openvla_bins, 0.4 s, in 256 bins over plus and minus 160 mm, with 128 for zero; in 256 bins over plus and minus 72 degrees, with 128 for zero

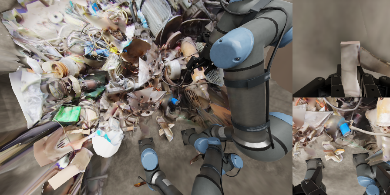R 270 -123 513, -5 53 85, 100 -4 9, 88. L 516 518 895, -23 34 91, -42 81 -41, 26. Camera 913, 9 -8 -99

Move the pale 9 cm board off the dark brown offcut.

128 128 128 128 128 128 255 129 127 119 128 128 128 1
